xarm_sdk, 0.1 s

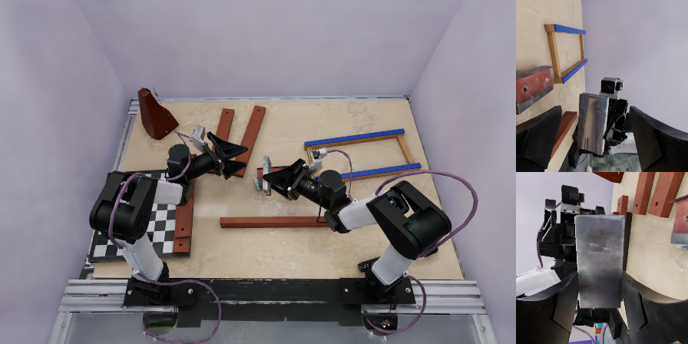R 293 -14 149, 61 78 -12, 9 -22 -97, 51. L 365 72 165, 55 -83 -10, -1 -12 99, 83. Camera -159 -1 963, 51 2 -86, 0 -100 -3
right.set_servo_cartesian([292.6, -14.5, 149.1, -96.9, -11.9, -36.8])
right.set_gripper_position(497)
left.set_servo_cartesian([365.1, 71.9, 165.0, 95.6, -4.2, 33.4])
left.set_gripper_position(809)

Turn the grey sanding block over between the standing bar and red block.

right.set_servo_cartesian([308.2, -27.2, 165.7, -89.1, -0.4, -43.9])
right.set_gripper_position(102)
left.set_servo_cartesian([355.1, 41.3, 160.2, 90.0, -0.1, 32.6])
left.set_gripper_position(803)
